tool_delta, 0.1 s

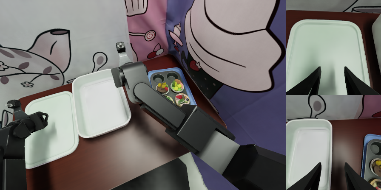R -76 404 326, -28 77 58, 93 7 36, 42. L -458 538 198, -18 75 64, 93 -7 35, 41. Base. Camera 628, -1 86 50, 100 1 0

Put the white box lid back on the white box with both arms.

R500500500500500500501 L495470505501500500501 B500500500
